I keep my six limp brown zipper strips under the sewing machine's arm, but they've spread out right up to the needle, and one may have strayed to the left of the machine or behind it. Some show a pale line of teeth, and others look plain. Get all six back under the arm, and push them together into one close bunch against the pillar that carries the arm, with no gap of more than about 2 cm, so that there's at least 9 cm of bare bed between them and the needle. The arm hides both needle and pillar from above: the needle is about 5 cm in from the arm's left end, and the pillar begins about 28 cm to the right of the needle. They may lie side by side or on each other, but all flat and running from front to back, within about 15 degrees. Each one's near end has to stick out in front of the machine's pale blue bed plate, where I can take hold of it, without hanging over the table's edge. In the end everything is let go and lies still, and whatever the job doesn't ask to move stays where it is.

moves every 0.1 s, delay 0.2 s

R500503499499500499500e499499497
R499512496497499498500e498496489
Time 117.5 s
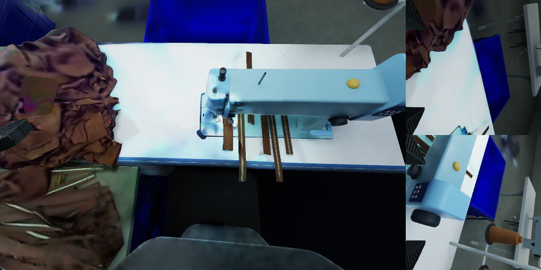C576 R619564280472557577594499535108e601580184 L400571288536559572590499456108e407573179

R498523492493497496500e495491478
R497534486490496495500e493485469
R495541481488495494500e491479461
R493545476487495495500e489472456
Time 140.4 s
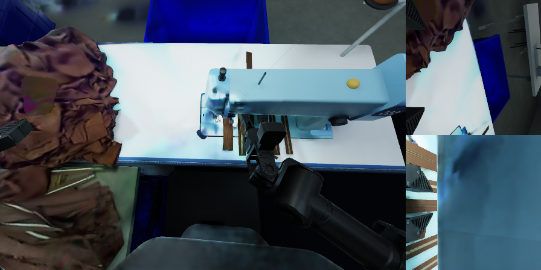C576 R541623309503539592600500496033e603583196 L400571288536559572590499456108e407573179

R503500498
R503501498
R503502497
R503501497
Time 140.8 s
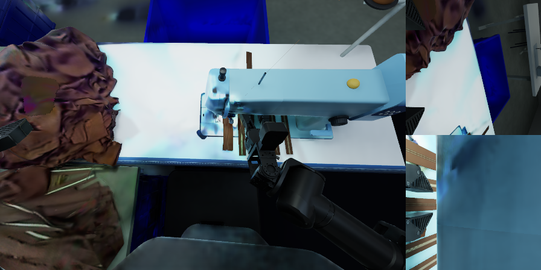C576 R542623309503540592600500496033e604582196 L400571288536559572590499456108e407573179

R502501498
hold
hold
hold
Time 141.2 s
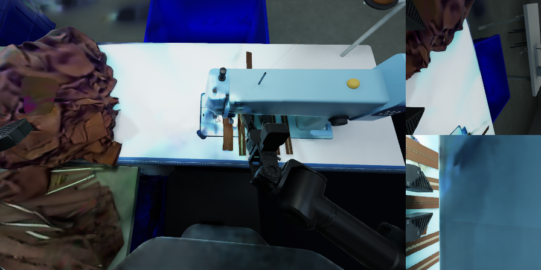C576 R542623308503540592600500496033e604582196 L400571288536559572590499456108e407573179

R500504499
R500507500499501500500
R500507500
R499505500
R500505500
R499505500
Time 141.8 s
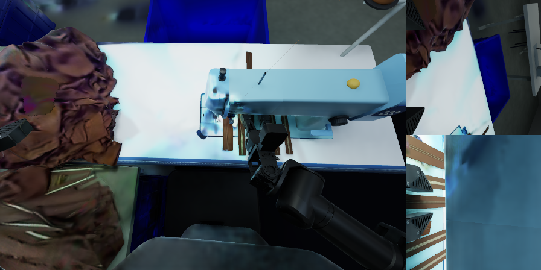C576 R543625308504541591600500495033e604582195 L400571288536559572590499456108e407573179

R499505500
R499504500
R499504500
R499503500
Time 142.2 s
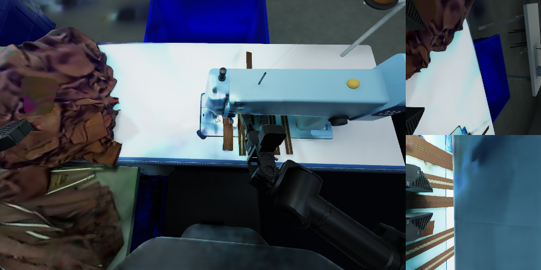C576 R543627308504541591600500495033e603582195 L400571288536559572590499456108e407573179

R499503500
R499503500500500499495
R499503499499500499495
R499503499499500500492
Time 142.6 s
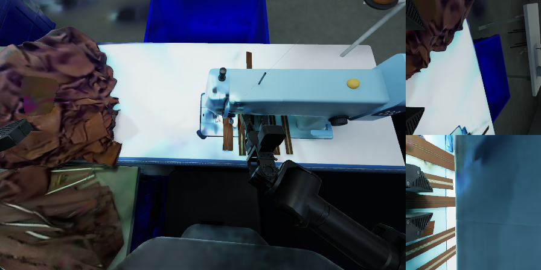C576 R543627308504540592600500495032e603583195 L400571288536559572590499456108e407573179

R500503499499500500492
R500503499499500499492
R500503499499500499492
R500503499499500500492
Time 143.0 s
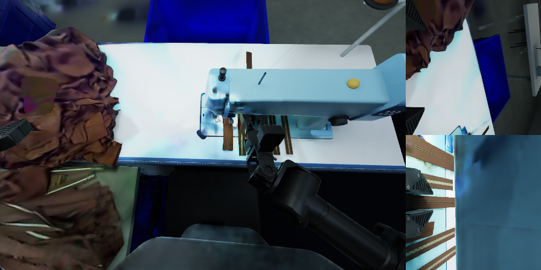C576 R543627308504540591600500495024e603583195 L400571288536559572590499456108e407573179

R500503499500500500495
R500503499500500500495
R500498496499500499506
R500493493
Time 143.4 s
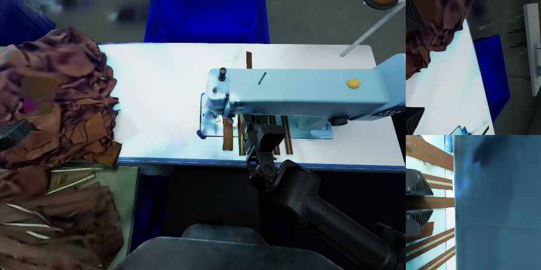C576 R543627309505540592600501495023e603583195 L400571288536559572590499456108e407573179

R500494495
R499495500
R499496501
R499496501
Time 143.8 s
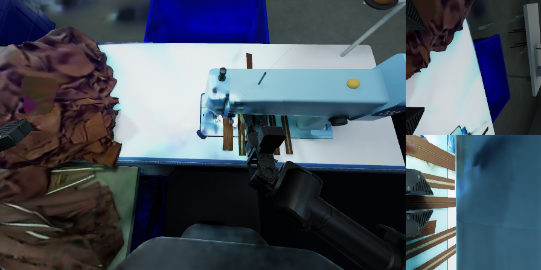C576 R543627307505542591600499495023e603582195 L400571288536559572590499456108e407573179

R499496502
R500496502
R500496501
R500497501
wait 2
